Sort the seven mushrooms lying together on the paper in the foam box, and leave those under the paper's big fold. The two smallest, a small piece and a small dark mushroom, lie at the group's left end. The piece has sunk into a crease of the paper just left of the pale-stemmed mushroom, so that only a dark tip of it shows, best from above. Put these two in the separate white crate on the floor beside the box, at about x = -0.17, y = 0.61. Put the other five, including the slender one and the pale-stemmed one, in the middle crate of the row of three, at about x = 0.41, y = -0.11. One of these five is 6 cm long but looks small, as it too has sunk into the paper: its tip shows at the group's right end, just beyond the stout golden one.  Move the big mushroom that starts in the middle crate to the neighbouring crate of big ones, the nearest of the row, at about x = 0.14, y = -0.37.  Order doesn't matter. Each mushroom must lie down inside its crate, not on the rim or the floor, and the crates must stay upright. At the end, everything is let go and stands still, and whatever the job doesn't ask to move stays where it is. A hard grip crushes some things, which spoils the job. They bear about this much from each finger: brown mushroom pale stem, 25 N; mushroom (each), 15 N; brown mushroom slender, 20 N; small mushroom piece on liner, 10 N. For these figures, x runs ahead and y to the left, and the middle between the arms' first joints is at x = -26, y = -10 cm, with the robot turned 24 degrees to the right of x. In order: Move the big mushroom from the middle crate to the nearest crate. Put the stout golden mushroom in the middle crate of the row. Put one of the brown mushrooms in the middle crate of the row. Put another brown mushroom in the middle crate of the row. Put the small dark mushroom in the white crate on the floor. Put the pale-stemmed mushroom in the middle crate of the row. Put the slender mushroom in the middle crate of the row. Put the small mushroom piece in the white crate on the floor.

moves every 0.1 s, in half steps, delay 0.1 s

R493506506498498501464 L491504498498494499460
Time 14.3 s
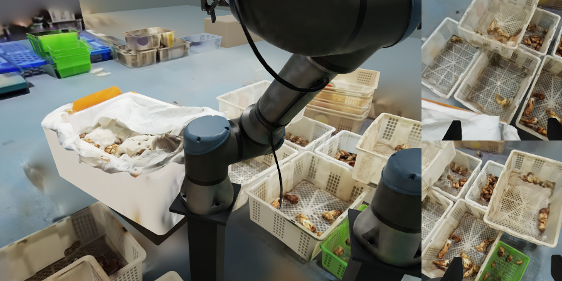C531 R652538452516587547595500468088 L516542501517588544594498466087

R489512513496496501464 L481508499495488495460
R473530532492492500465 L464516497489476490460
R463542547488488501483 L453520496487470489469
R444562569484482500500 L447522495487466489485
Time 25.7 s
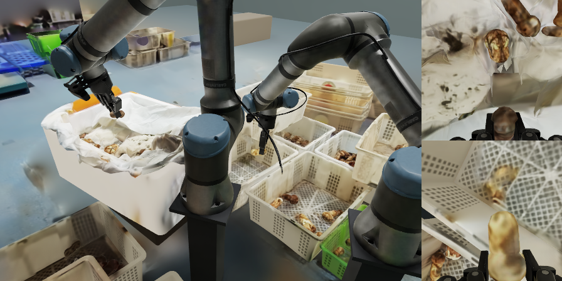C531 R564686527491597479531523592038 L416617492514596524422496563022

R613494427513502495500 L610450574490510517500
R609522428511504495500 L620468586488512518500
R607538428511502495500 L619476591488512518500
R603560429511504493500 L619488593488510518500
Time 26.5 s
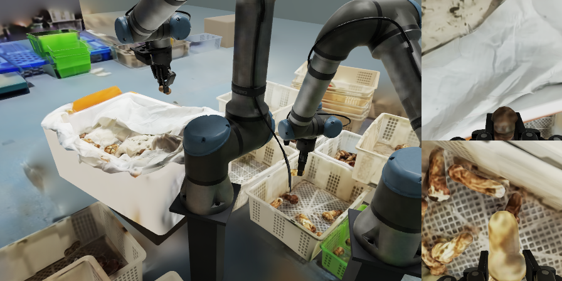C531 R602699502497600494535507593038 L458607523495599510433489573022

R583616439507504496500 L619520591488510518500
R569626447505504497500 L613538584490508517500
R558630454506502498500 L609548577491506515500
R537618469 L599574561493504514500
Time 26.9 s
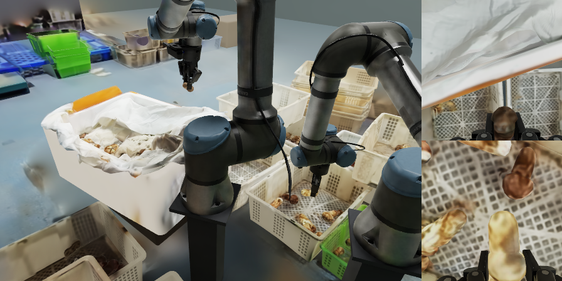C531 R616720492500600499537501593038 L479612539484599504439487578022

R522602480 L592590552493504514500
R508570492 L584614538495502514500
R504550493 L579622533497502513500
R503524495499500498512 L573634524498500515500
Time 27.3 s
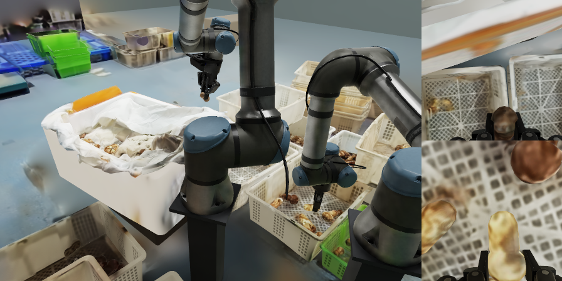C531 R620737489500600500538500593038 L497631549474597501442483579022

R501512496499500498512 L569638519498500515500
R501504496500500500511 L564640516498500515500
R501504496 L563640512500500515500
R501502496 L558640510500500516500
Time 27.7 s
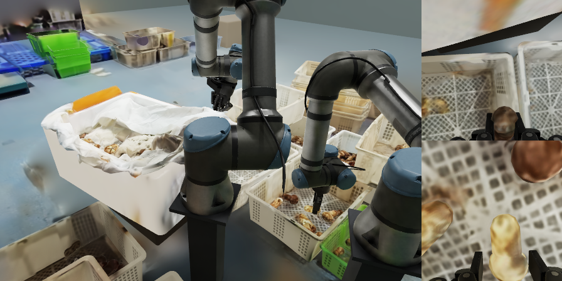C531 R620738489500600501538499593050 L508653552466594501443479580022

R500504494 L558640508503498518500
R501490496 L552640507505500517500
R501478498 L551642505504500515500
R500442500 L546644502506500515500
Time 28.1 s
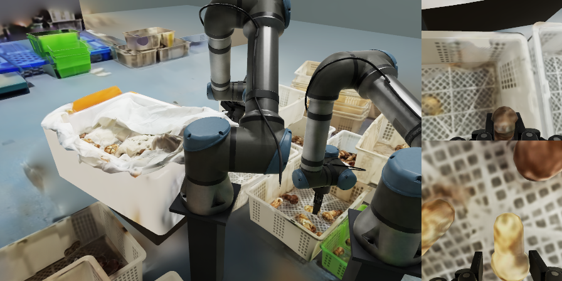C531 R620737488500600500538500593050 L519682553455589503446470579022

R501416504 L543644499508500514500
R503380503 L539646498508502514500
R505362503501502502500 L534646497507502513500
R509346504502504501500 L531646500505500513500
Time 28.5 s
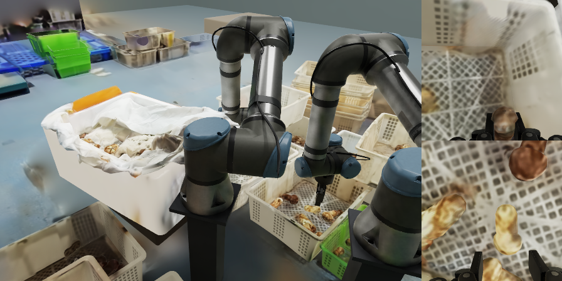C531 R621722488500600500538500593050 L525704554448585507449462577022

R511344503503506503500 L525644502505500511500
R515344502503508503500 L520626505501500510500
R517344502503508505500 L516610504500500506500
R519344501505508505500 L511574501
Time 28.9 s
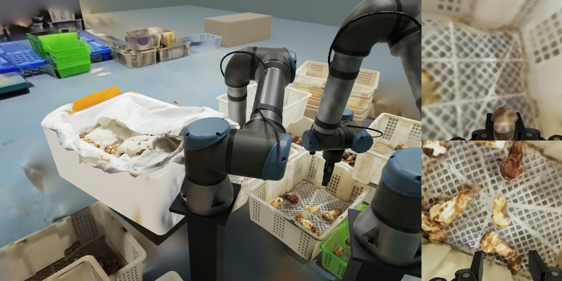C531 R623693488498600501541500591050 L530729555442581509452457576022

R519344501505508505500 L506552500499498502500
R519344501506508507500 L501524498499498502511
R521344501506508507500 L501512498499500502511
R523344500506510507500 L501504496500500500510
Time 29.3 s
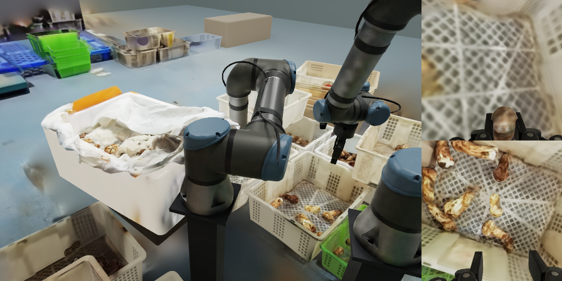C531 R626665488495600504546499589050 L530737556441580508452456576028

R523346500506510507500 L501504496
R521344503506510509500 L501504498
R523344500506508509500 L501504498
R523344500506510509500 L501504498
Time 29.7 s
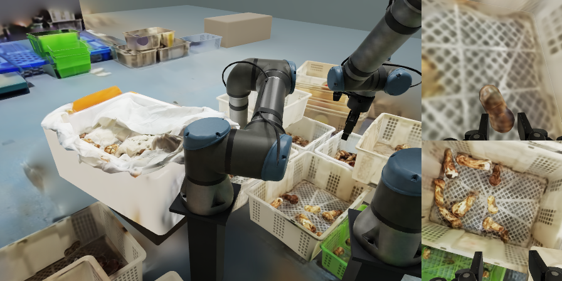C531 R631634488490599508552498585050 L531737556441580508452456576033

R523344500507510511500 L501504498
R523344502507510511500
R523344502509508512500
R523344500509510512500
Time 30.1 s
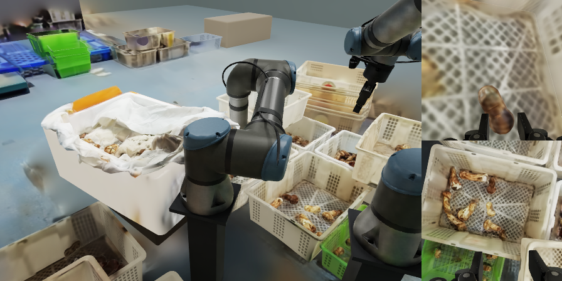C531 R635609488485598512557499582050 L531737555441580508452457576033

R522344498509510512500
R523346500509510512500
R523348500510508514500
R520368499507508513500
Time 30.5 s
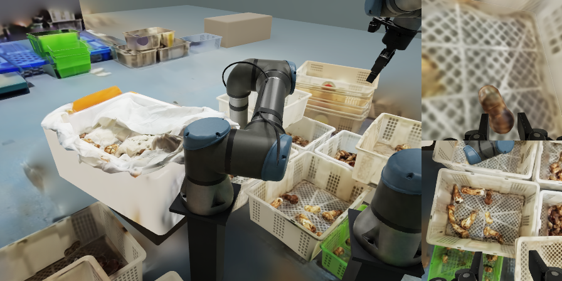C531 R639581488478596518562499579050 L531737555441580508452457576033

R518386497507506511500
R512424499504504507500
R508448500503502505500
R502476501
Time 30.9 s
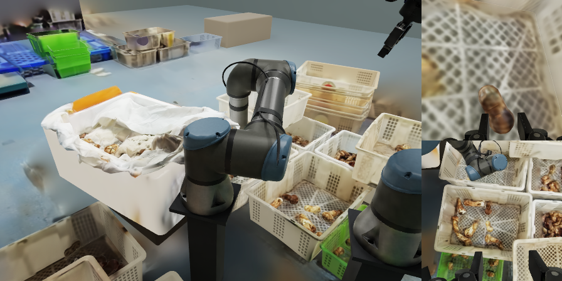C531 R642562487473594522564500576050 L531737555441580508452457576033

R500490500
hold
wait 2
L498488499
L495476497
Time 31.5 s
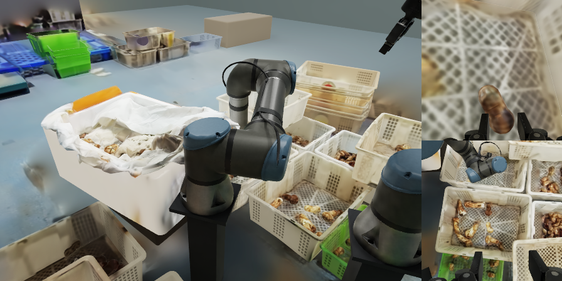C531 R642560487473593523565500576050 L531737555441580508452457576033

L490442494503498497500
L486416495505494495500
L480384495504492491500
L476370496503490489500
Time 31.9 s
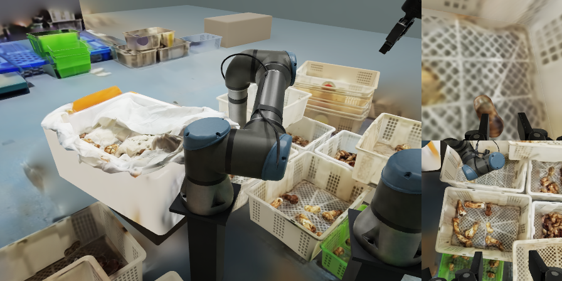C531 R642560487472593523565500576050 L529727553442581508449457575033

L470358495501488487500
L466356497499486488500
L460352498496486486500
L456352499496486486500
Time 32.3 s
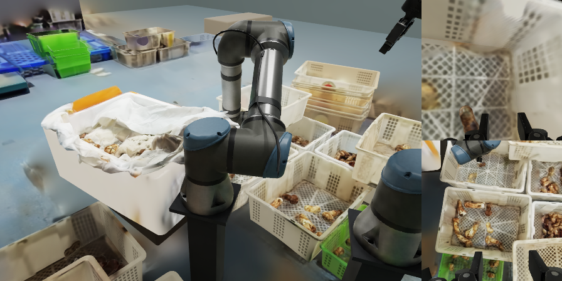C531 R642560487472593523565500576050 L524702552448586503441461570033

L452356498498488484500
L451360496498488484500
L444362492500488484500
L441360489500486484500
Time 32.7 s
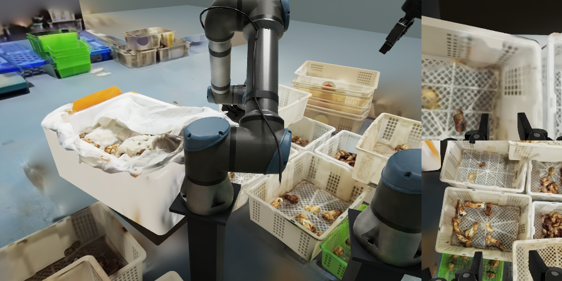C531 R642560487472593523565500576050 L515677551457590498432469566033

L434362484502486483500
L433362482504486482500
L428364479504488482500
L428364478504488482500
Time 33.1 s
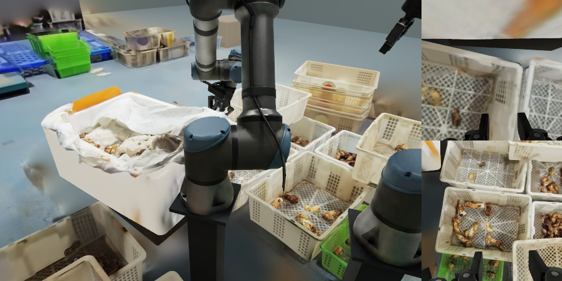C531 R642560487472593523565500576050 L504652548468595495423477559033

L423368473502488483513
L420372469504486484513
L412384463503488487512
L411394459505488486500
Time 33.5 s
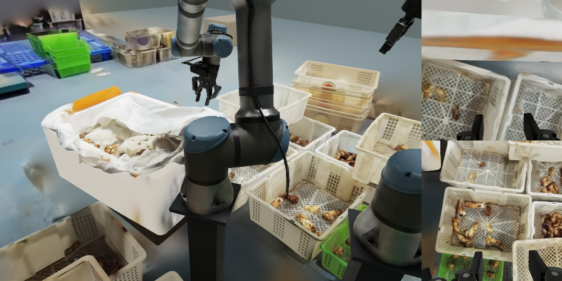C531 R642560487472593523565500576050 L489628543478597495416484553046

L403416447503490487500
L401428439503490489500
L392452427502492491500
L386464420504494491500
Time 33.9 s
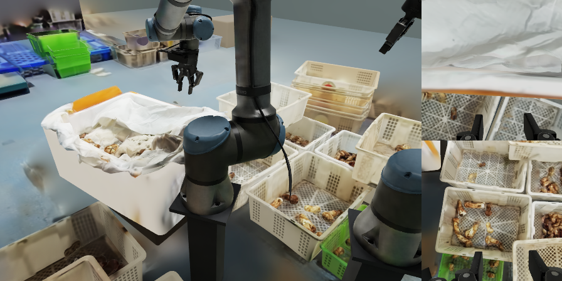C531 R642560487472593523565500576050 L469612532487599495412491546046

L380480412504494491500
L379486410504494491500
L379498408502494493500
L379502408502496493500
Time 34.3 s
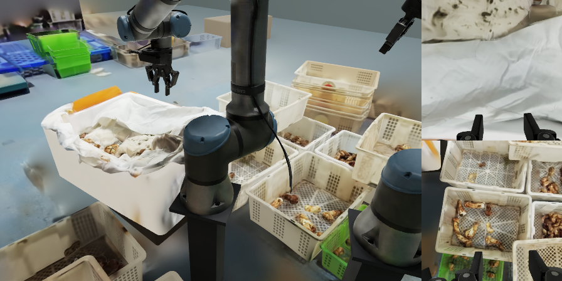C531 R642560487472593523565500576050 L450610518493600497410495543046

L381510407503496495500
L381514407503496495500
L383526407503496495500
L383532409502496493500
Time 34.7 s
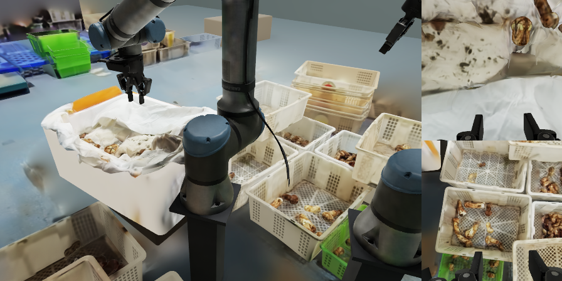C531 R642560487472593523565500576050 L428612501496600498409497541046

L398554419503496495500
L409568429503496495500
L442582453
L466584472
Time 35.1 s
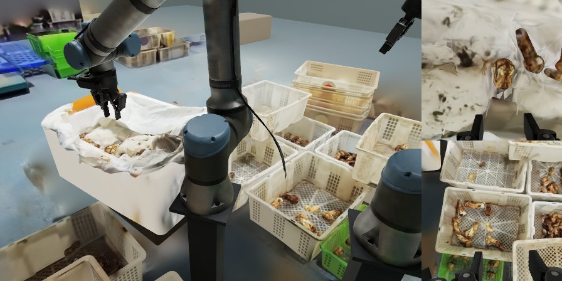C531 R642560487472593523565500576050 L408624486500600500408500538046

L491566490
L497546495
L499520498
L499510498
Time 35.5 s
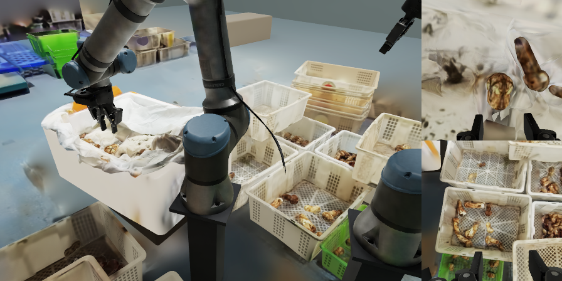C531 R642560487472593523565500576050 L407633485500600500408500538046

hold
hold
L499508498
L499518498
L502542499
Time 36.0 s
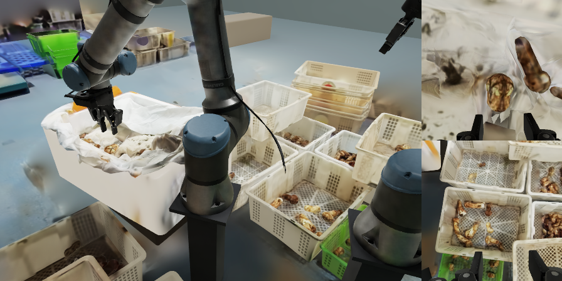C531 R642560487472593523565500576050 L407635485500600500408500538046

L502558499
L502564499
L500560500
L500550500
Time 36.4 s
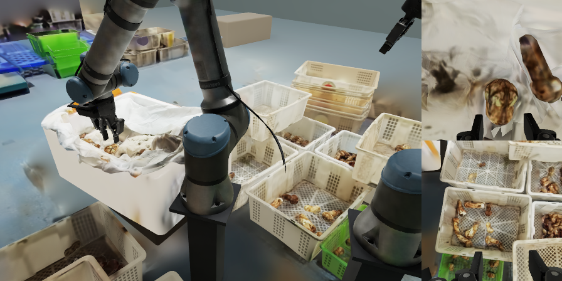C531 R642560487472593523565500576050 L407646485500600500408500538046

L502542499
L502528499
L502522499
L500510500500500500484
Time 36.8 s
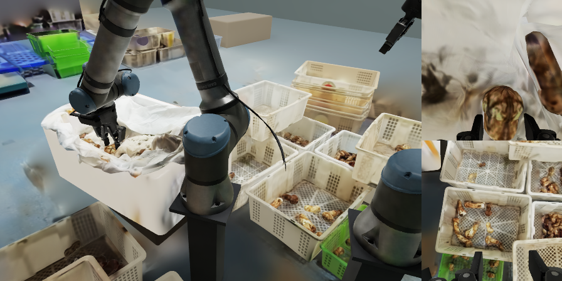C531 R642560487472593523565500576050 L407652485500600500408500538046

L502504499500500500484
L502500499500500500485
hold
hold
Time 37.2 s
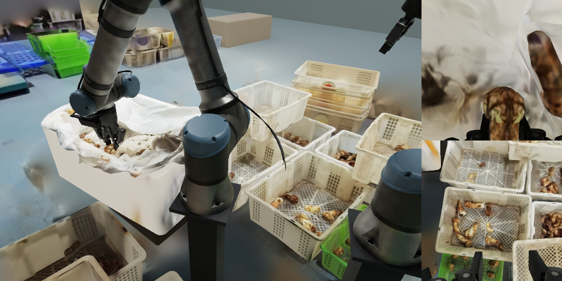C531 R642560487472593523565500576050 L407653485500600500408500538030

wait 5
L498492501
L498486501
L500472500
L500466500
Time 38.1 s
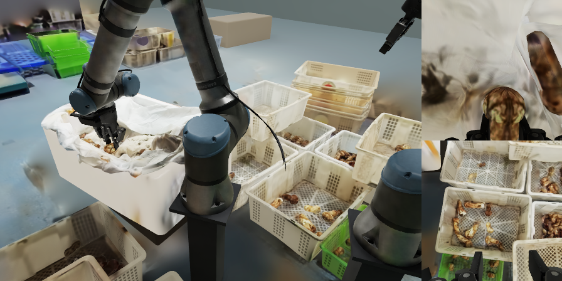C531 R642560487472593523565500576050 L407651485500600500408500538030

L498444501
L498430501
L498420501
L498426501
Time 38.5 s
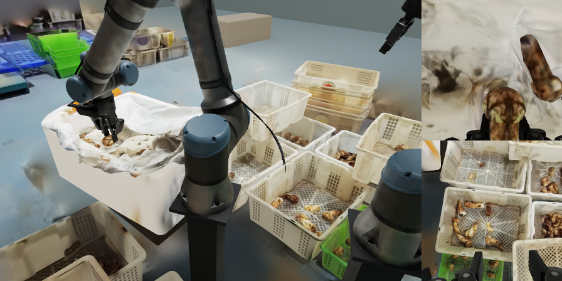C531 R642560487472593523565500576050 L407641485500600500408500538030

L498446501
L498466501
L500486500
L498494501
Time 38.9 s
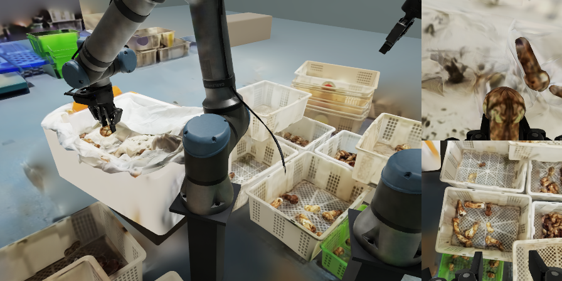C531 R642560487472593523565500576050 L407632485500600500408500538030

hold
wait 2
L504488499500502500500
L508478498500506500500
L524450496501516502500
